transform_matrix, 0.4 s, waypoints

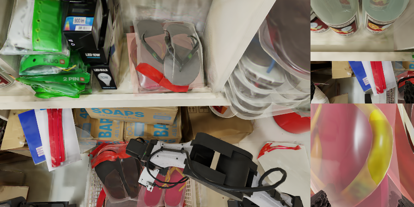R 165 -22 189, -1 -5 -100, 43 90 -5, 55. L 277 416 639, 47 -1 -88, -1 -100 1, 94. Camera 58 -2 1060, 40 -2 -92, -2 -100 1
right matrix: -0.901 0.434 -0.006 0.165 0.434 0.899 -0.053 -0.022 -0.018 -0.050 -0.999 0.189; gripper: 0.055
left matrix: 0.882 -0.011 0.471 0.277 -0.006 -1.000 -0.011 0.416 0.471 0.006 -0.882 0.639; gripper: 0.094

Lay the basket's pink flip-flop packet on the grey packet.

right matrix: -0.900 0.436 -0.019 0.142 0.437 0.898 -0.054 -0.032 -0.006 -0.057 -0.998 0.240; gripper: 0.009
left matrix: 0.882 -0.011 0.471 0.277 -0.006 -1.000 -0.011 0.416 0.471 0.007 -0.882 0.639
